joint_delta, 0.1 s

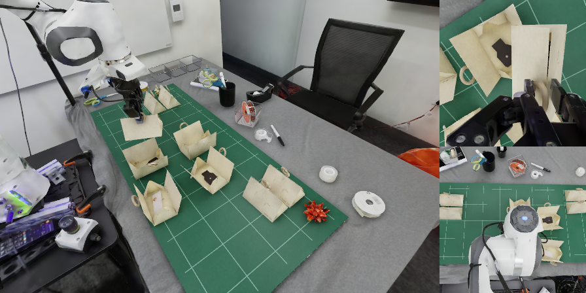R joints 13 -13 -21 -156 -5 146 26, 402 -44 199, 4 3 -100, 51 86 4, 25. Camera 270 -725 627, 40 62 -68, 81 -59 -5

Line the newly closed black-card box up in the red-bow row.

R454576447586509469508475
